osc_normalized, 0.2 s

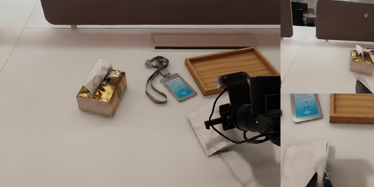R 420 -279 57, 72 16 -67, 22 -98 0, 8. L 250 279 177, 99 -15 5, -15 -99 5, 88. Camera -41 -30 614, 70 -5 -71, -7 -100 0

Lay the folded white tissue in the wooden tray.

[0.027, 0.015, 0.225, 0.000, 0.004, -0.001, 1.00, 0.000, 0.000, 0.000, 0.000, 0.000, 0.000, -1.00]
